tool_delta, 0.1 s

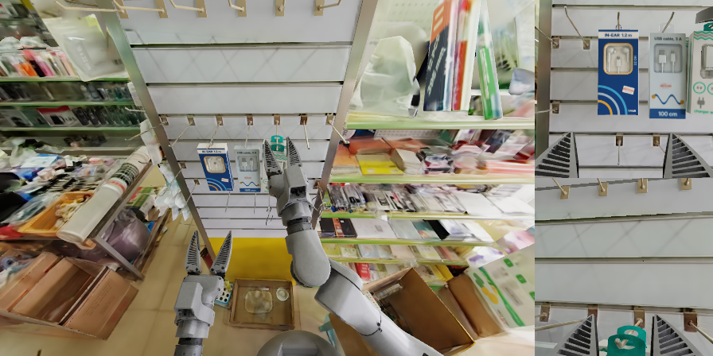R 27 293 480, -16 -30 94, 99 -5 16, 56. L -170 507 311, 1 -12 99, 100 1 -1, 94. Camera 1901, -1 66 75, 100 1 0

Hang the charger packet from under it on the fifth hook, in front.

R506494466500500500502 L500500500500500500501
